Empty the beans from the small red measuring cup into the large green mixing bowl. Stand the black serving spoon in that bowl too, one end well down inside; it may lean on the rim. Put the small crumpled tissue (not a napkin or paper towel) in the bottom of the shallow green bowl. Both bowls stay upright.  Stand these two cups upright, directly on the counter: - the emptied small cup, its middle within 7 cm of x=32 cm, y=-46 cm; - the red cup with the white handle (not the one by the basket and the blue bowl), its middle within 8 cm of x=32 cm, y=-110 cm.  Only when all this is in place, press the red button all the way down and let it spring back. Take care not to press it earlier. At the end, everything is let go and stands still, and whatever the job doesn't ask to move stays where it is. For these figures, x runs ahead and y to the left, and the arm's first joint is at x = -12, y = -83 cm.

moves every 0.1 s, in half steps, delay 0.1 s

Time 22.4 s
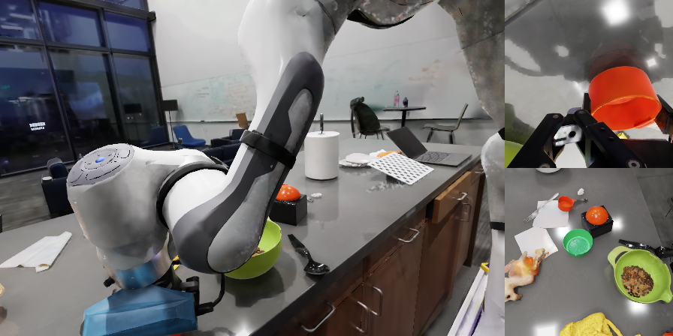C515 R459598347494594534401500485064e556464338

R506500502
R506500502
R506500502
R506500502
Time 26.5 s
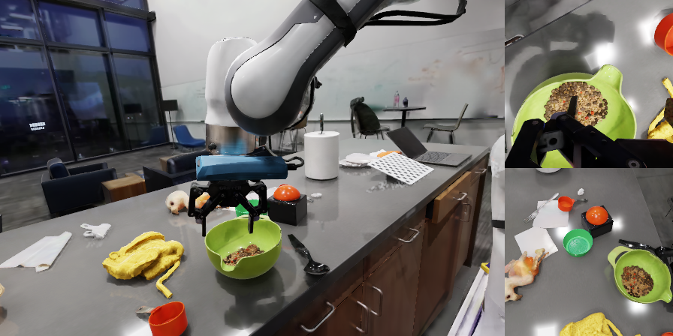C515 R490567366487599502403487480088e598450326

R586498562485500511500
R586500562486500510500
R588500561484500509500
R588500557483498506500
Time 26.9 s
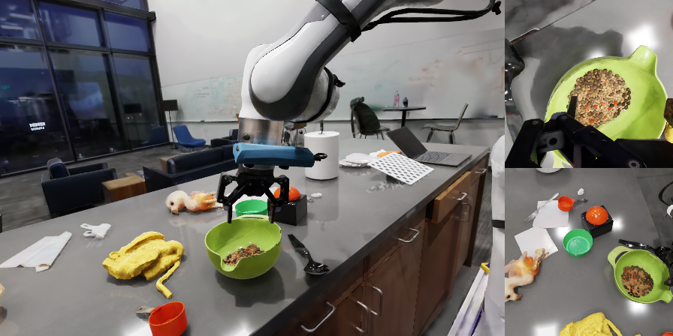C515 R501567376482598494404481480088e604450326

R588498557483498506500
R586502556483498506500
R584506555482500508500
R582510554482500508500
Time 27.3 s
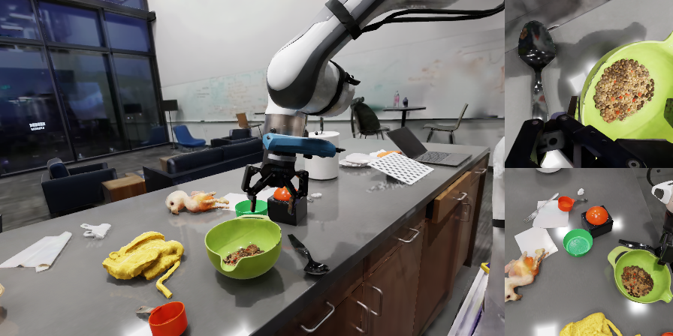C515 R513567385480597485405477480088e609450327

R580522554482500508500
R578530555481500506500
R570536552481500506500
R550534542486500503500
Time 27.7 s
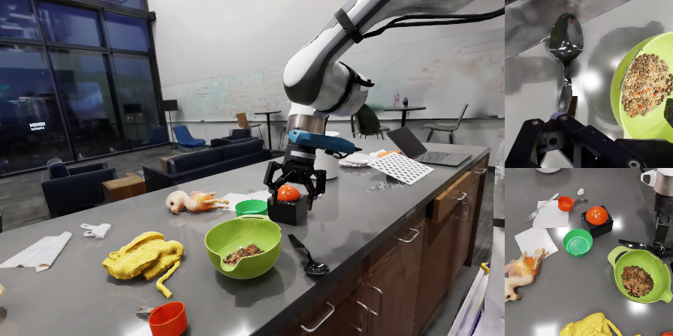C515 R524569392475594476406471481088e610450329

R538538540487500500500
R527538536490500498500
R524540533490502498500
R524538533490502498500
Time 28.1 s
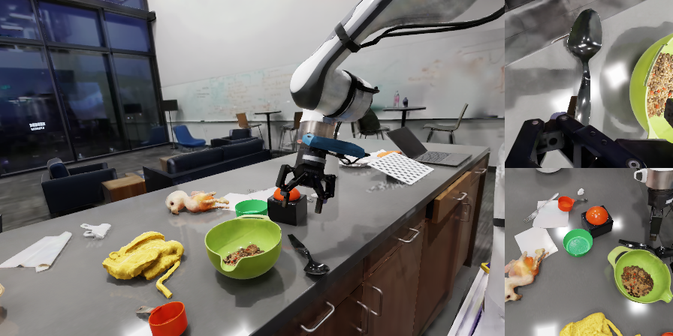C515 R530573396474592470407467481088e608450333

R523534530492502499500
R521530529493502497500
R518526526494502498500
R516524525494504498500
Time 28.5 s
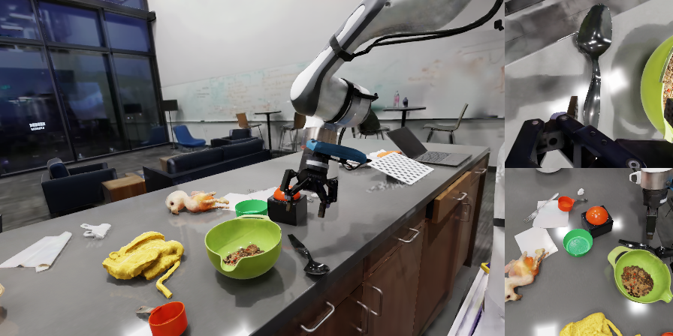C515 R533576398473590466408466482088e604450336

R517522523494504498500
R519522524494504498500
R516518521
R513516518
